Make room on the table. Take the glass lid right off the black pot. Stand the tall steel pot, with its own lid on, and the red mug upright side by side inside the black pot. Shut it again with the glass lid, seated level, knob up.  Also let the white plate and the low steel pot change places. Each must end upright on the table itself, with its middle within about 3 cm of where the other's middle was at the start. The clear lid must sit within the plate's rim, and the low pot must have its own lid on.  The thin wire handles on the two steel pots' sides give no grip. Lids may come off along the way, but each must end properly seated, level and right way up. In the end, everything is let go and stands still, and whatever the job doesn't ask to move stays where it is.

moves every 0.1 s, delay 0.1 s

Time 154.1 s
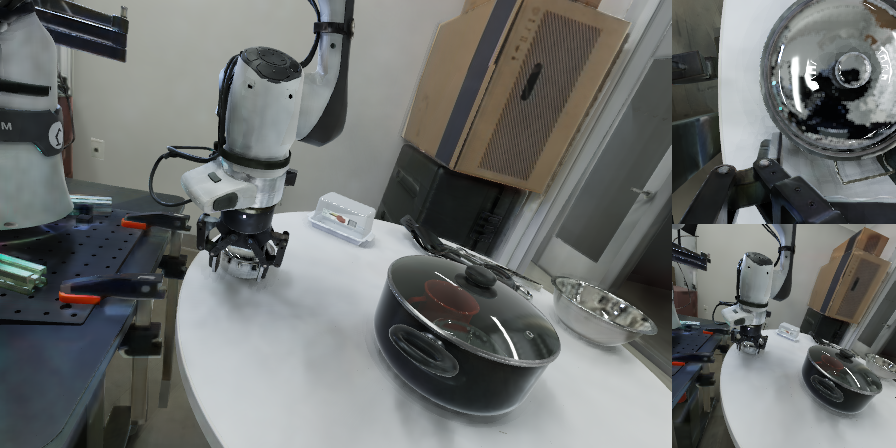C521 R479583382499596527600500504066e452416369

R517503538499504500500
R521503544499506500500
R522503547499507501500
R523502547499508501500
R523502544499508501500
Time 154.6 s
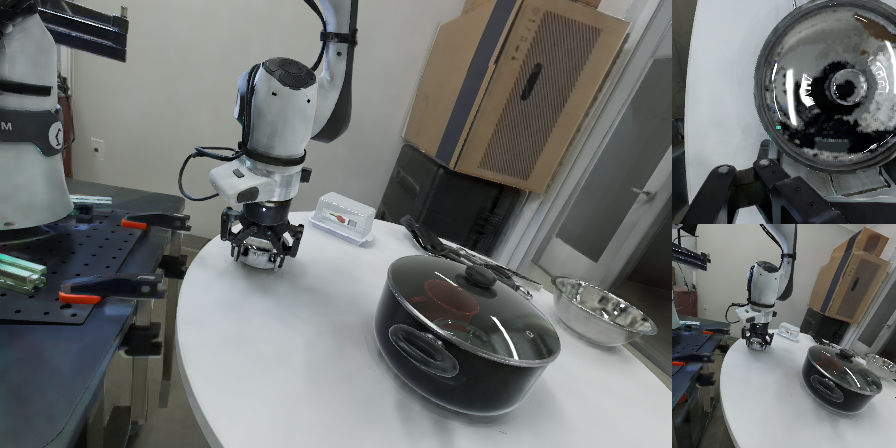C521 R486583398501596526600500498066e454419374

R524502542499507501500
R524502540499507500500
R524501539499507500500
R523500537500507500500
R522499535500506501500
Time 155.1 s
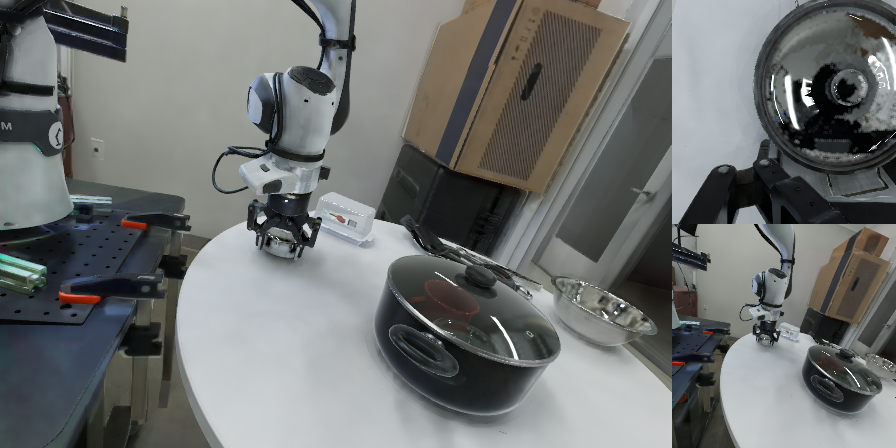C521 R493583412503596526600500491066e454421381

R519496527500505501500e495502518
R516494521499504501500
R510494515500503501500
R505495510
R501496506
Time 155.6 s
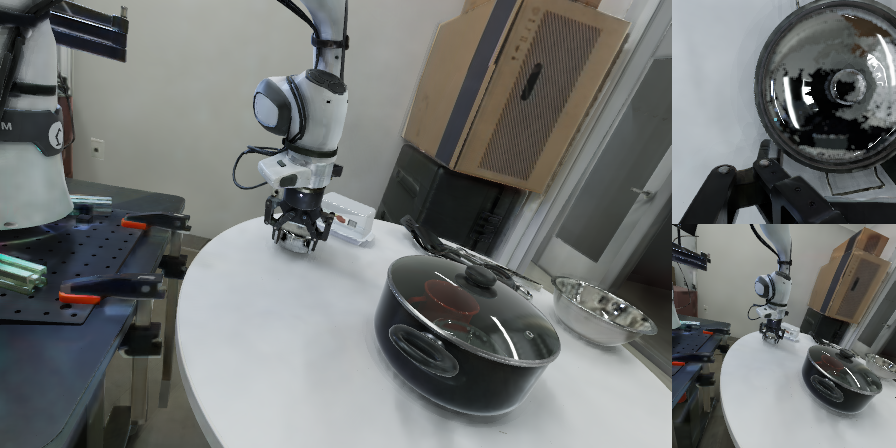C521 R498583418504597524599499488066e453422386

R501496504
R501496503
R500496504
R500496504
R500496503
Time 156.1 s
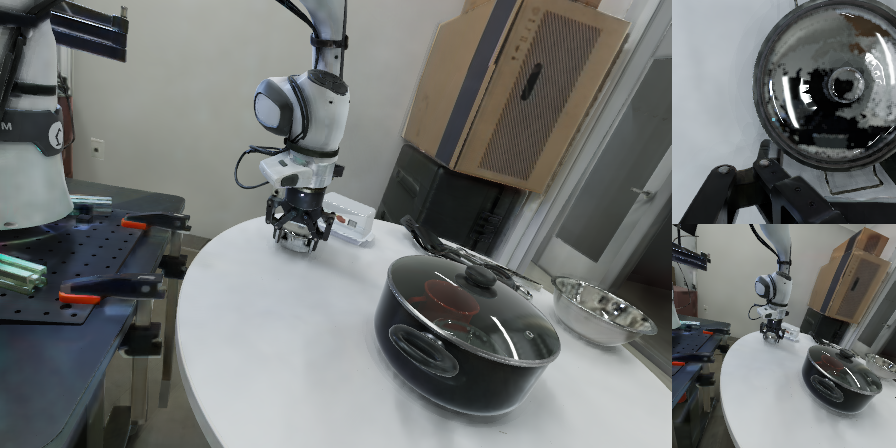C521 R498583419503597525599500487066e453422386

R500496502
R500496501
R500497500
R499498499
R499499498
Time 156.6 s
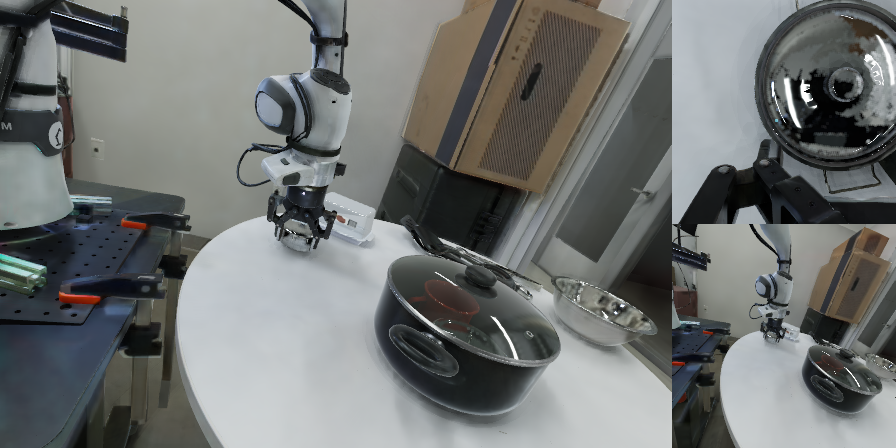C521 R499582420503597526599500487066e453422386

R498500498
R498500498
R498500498
R497500499
R498500499
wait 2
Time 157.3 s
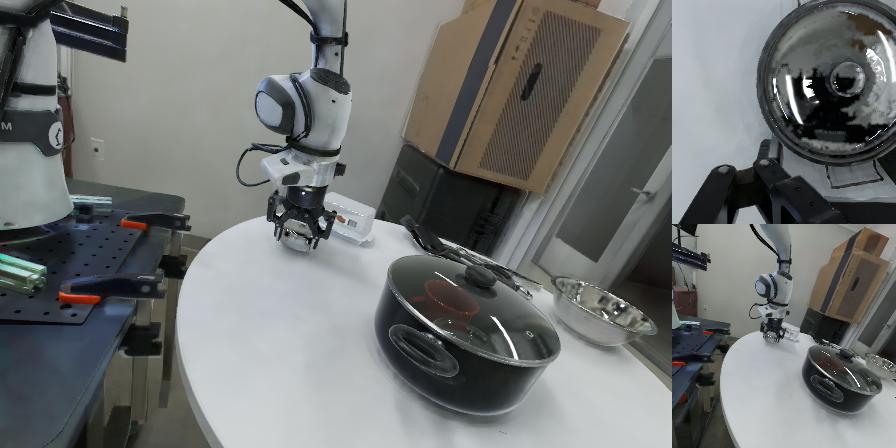C521 R498582419503597526599500487066e452421385

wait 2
R498497492
R497494483
R497478481
R498463482
R502445491500493500516
R504432500499486499516
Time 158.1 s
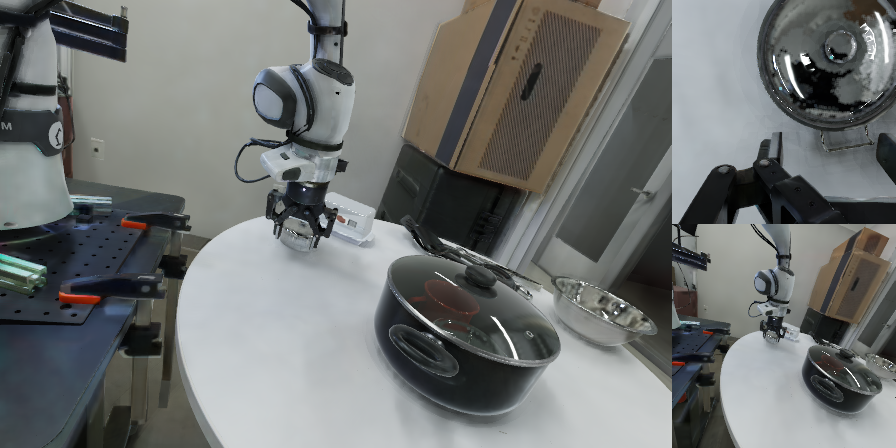C521 R499575413502597525599501489069e447416382

R521433518498475499512
R536439533497466499500
R554456542497459499500
R569473547496454498500
R579490550496451497500
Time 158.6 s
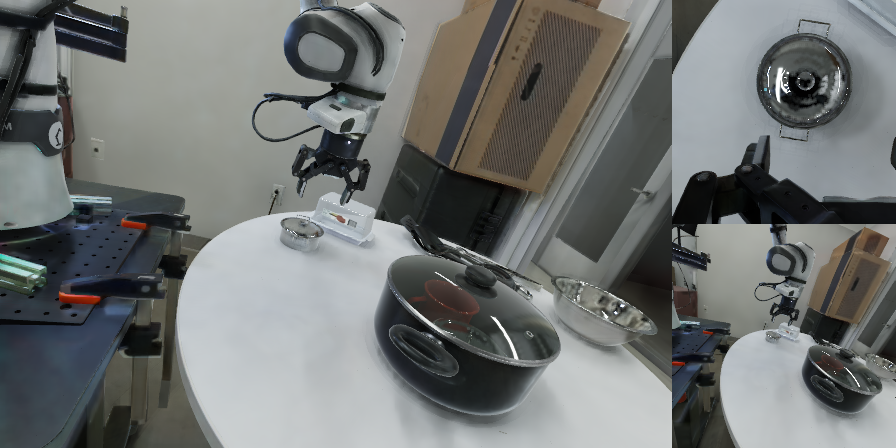C521 R509552422493598521595500532082e437410379

R584503552496448497500
R588513556496448497500
R592518560496448498500
R585520559498456498500
R578522556499464499500
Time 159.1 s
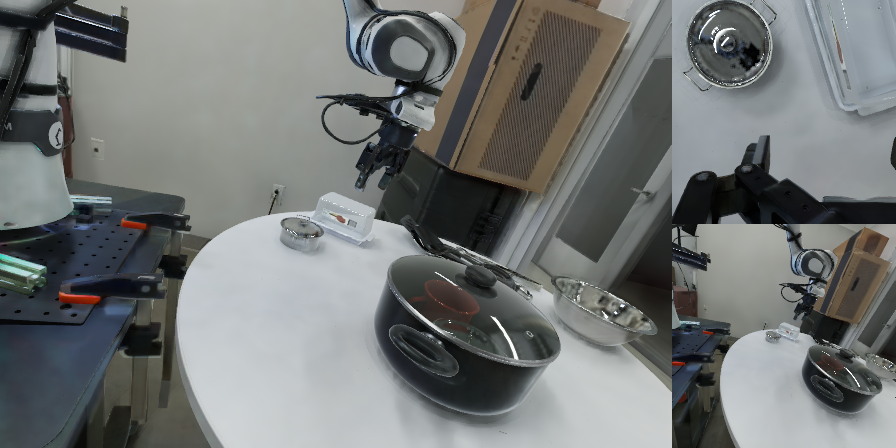C521 R538548439488599507555501584082e452422387

R559530544500475499500
R543537533501483500500
R527540524501489500500
R517540518501493500500
R512530515502495500500
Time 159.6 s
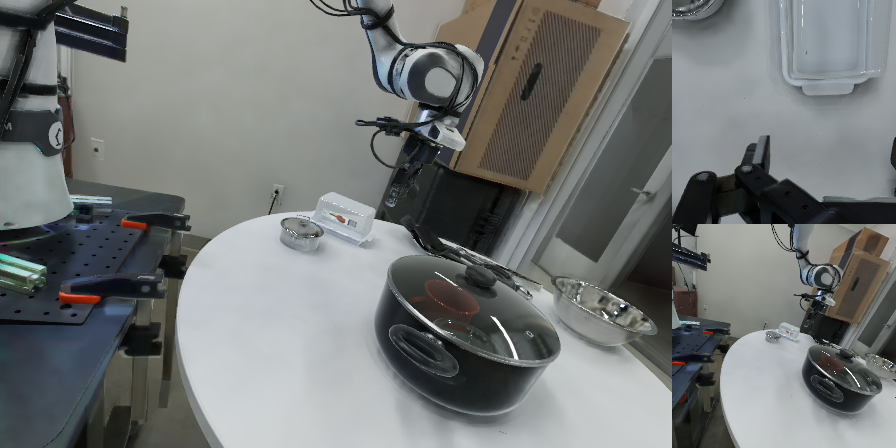C521 R549556445487599504542502591082e462435393

R510520515502496500500
R510512515503496499500
R510509515503496499500
R509508514503496499500
R508509514503496499500
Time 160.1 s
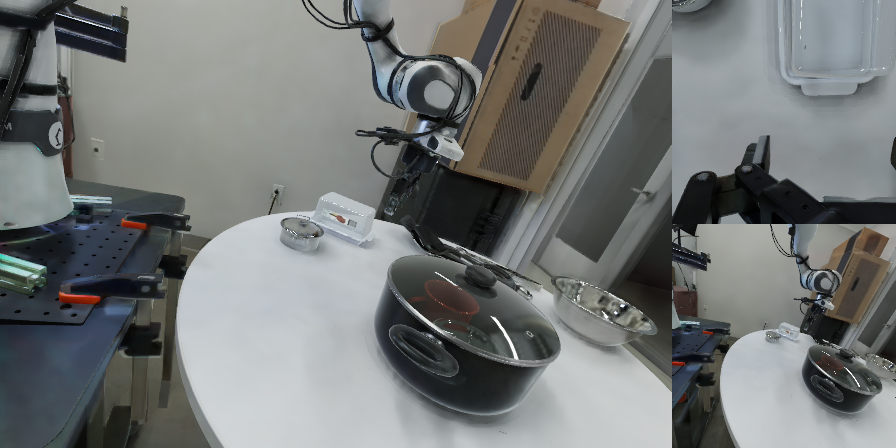C521 R549559446487599504541502591082e464439394

R507509512502497499500
R505508509
R504505506
R503501504
R501498502
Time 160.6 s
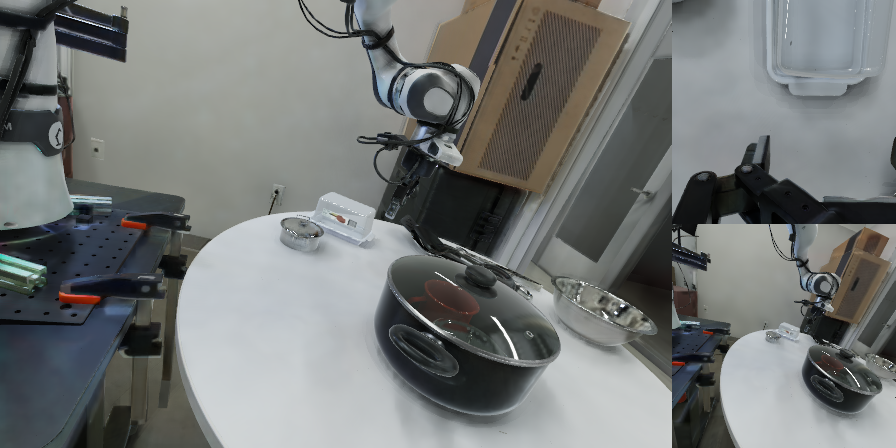C521 R551562449487599505538501592082e465442395

R500497501
R499498500
R498498500
R497499500
R497499500
R497499500
R497499499
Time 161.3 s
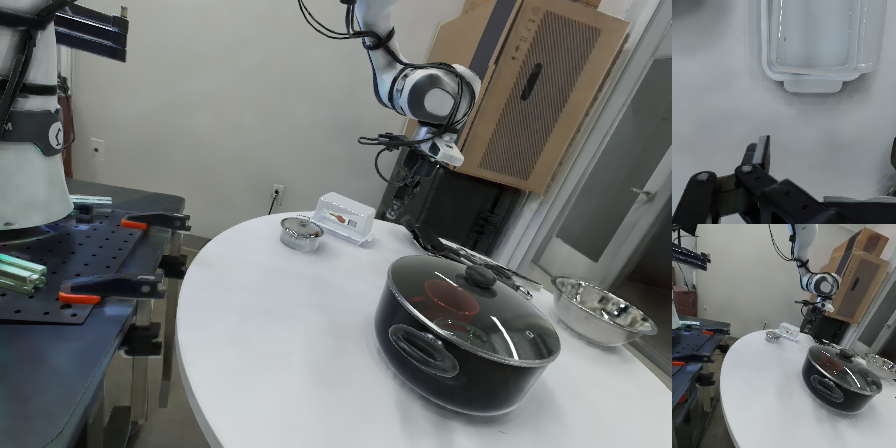C521 R552562449487599505538500592082e465442395

R498499499
R498499499
R497507498
R496516498
R494533497
R493548498
R494553499
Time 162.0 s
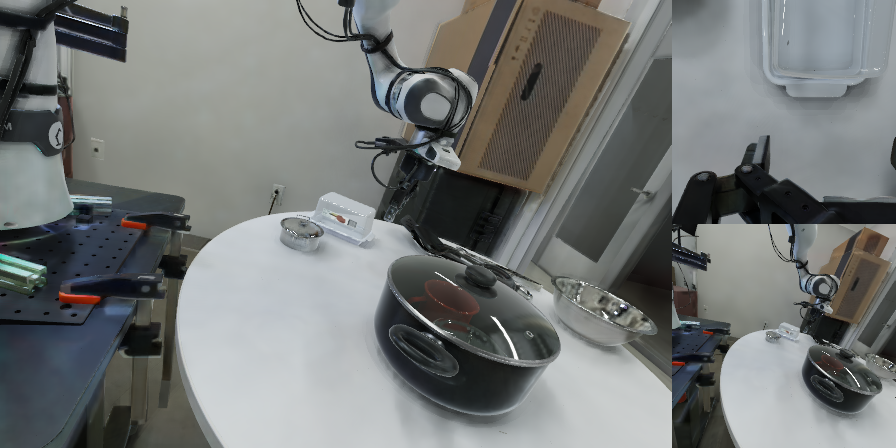C521 R550567449487599505539500592082e466444396

R495552501
R497541502
R498531503
R496519506
R493511508
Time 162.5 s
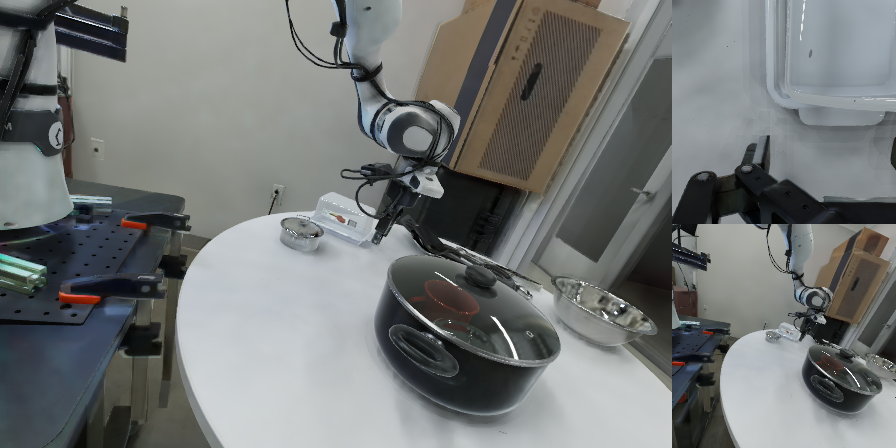C521 R547582448487599505539500592082e468450398

R490506510
R487504509
R490504506
R493502503
R496501500500501501460
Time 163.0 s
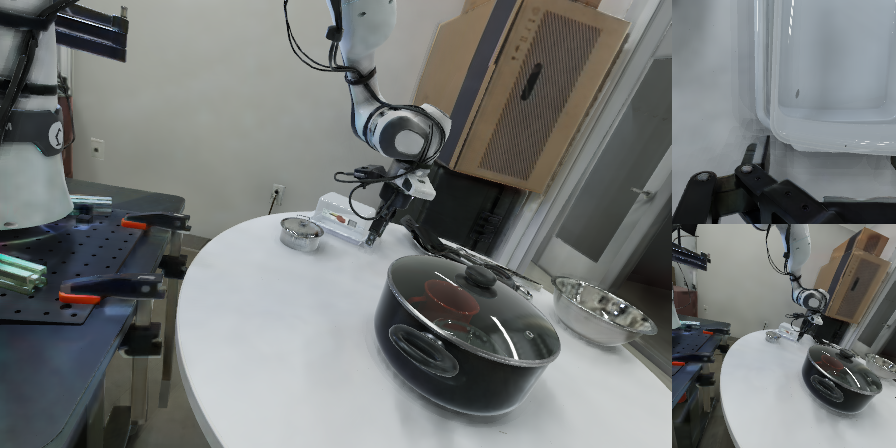C521 R545584451487599505537500593082e467451399

R497500499500501501460
R497500499500501501460
R497500499500501501460
R498490499500502501460
R498480499500502500460
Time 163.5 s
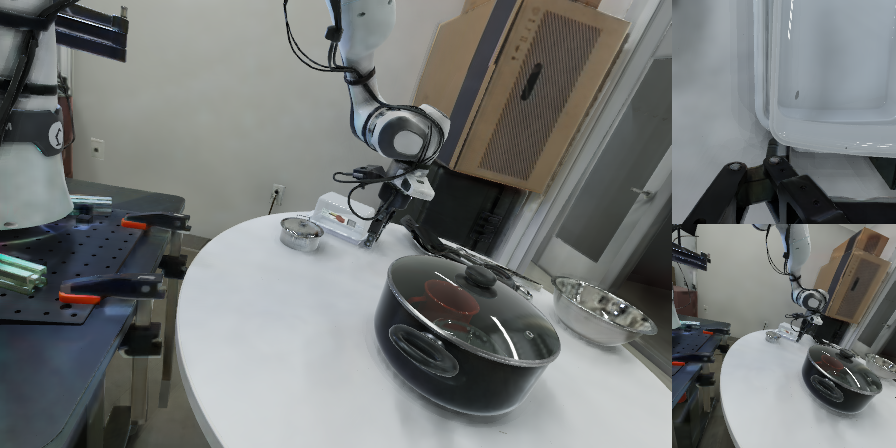C521 R544584451487599505538500593056e467449399

R495458491500504500460
R491439483500506501460
R482435463499508501490
R472437446499510502490
R463454431499511502490
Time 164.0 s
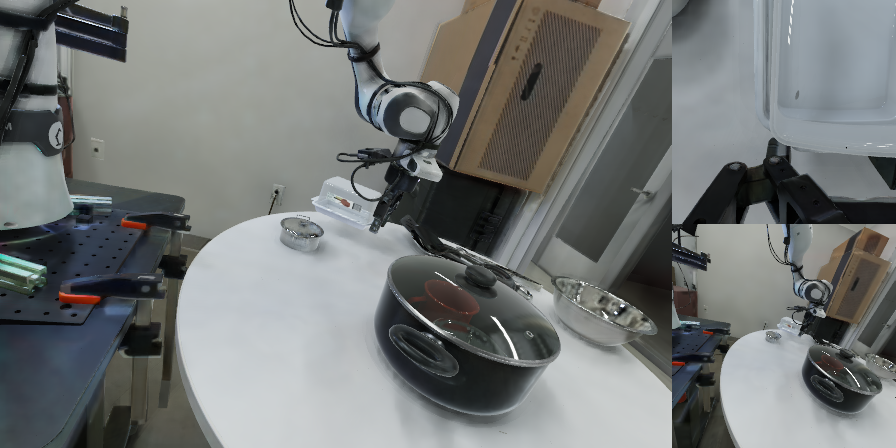C521 R542566443489599507545499589056e461436393

R457469423499512502490
R456484421499512501490
R457493422499512500490
R458498424500512500490
R460500426501512499490
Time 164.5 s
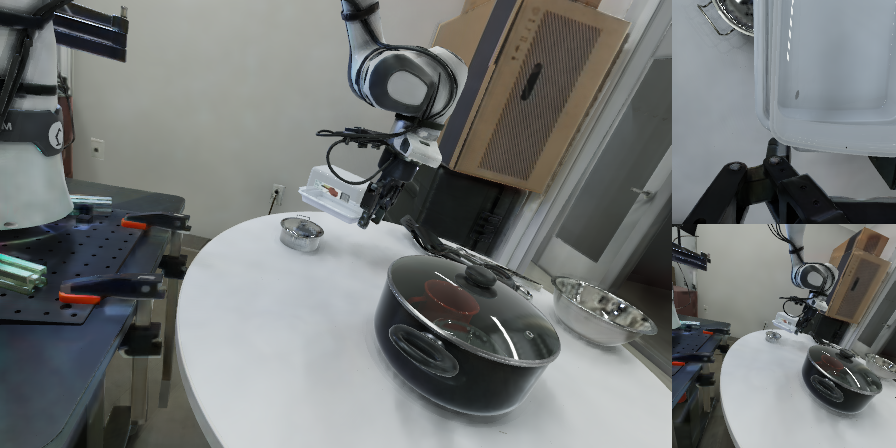C521 R529562413487599507560502580056e452420382

R462500426501512499490
R463499427501512498490
R465498428501512498490
R466498429501512498490
R467498429501512498490
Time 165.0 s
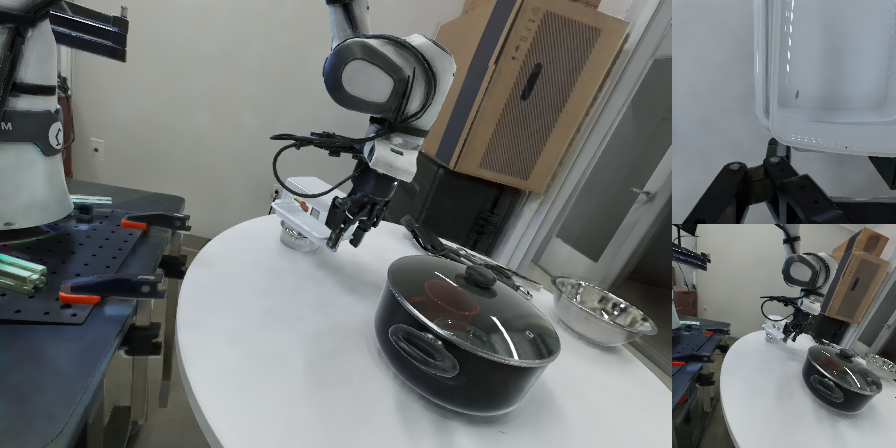C521 R517565387489599509572502569056e447414373

R468498429501511498490
R469499429501511498490
R470499430501510498490
R472501430501509498490
R473503430501509498490
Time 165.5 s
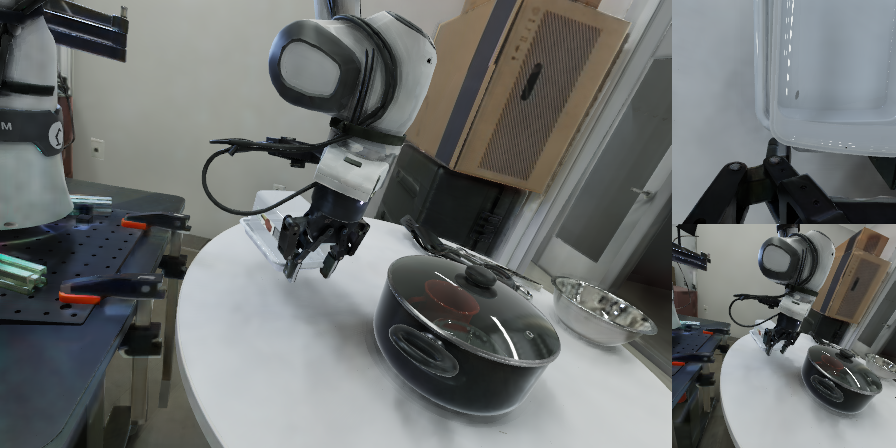C521 R502568356491599511584502554056e443410363

R474508431500508498490
R475513431500507498490
R482520444500505498490
R488528455500503499490
R498531473
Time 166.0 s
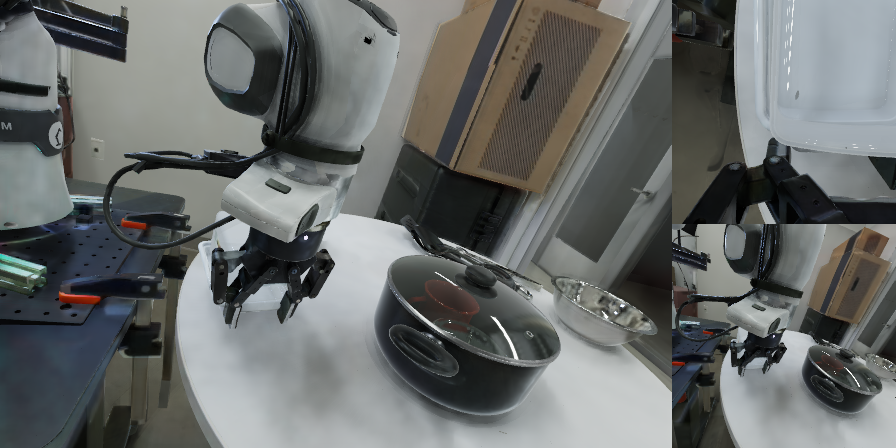C521 R491572335493599513589500545056e444411356

R505532487
R512524495e525518490
R516516497e518514492
R516509496
R516504495
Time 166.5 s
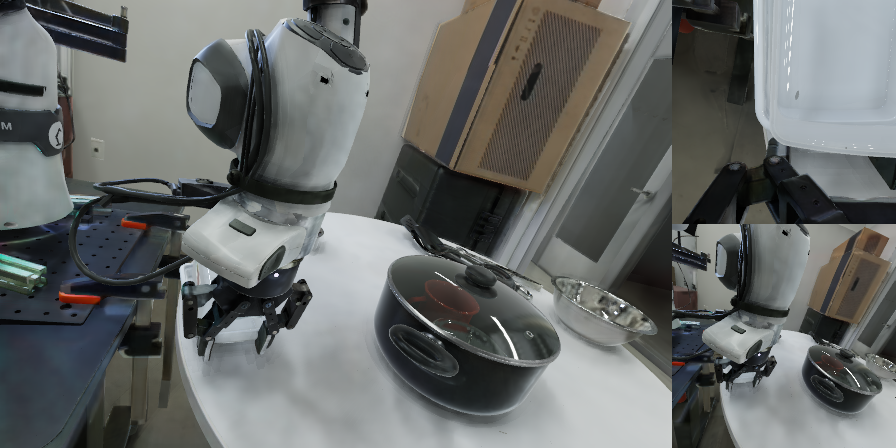C521 R489580333492599513589502545056e450415352

R515503495
R515503495
R512503496
R507503497
R502503498
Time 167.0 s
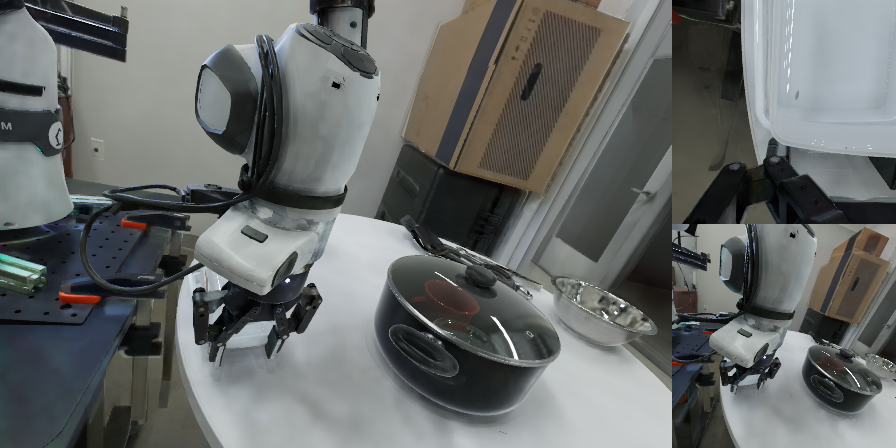C521 R493580332493599512589500545056e451416352

hold
hold
hold
R500498500
R500498501
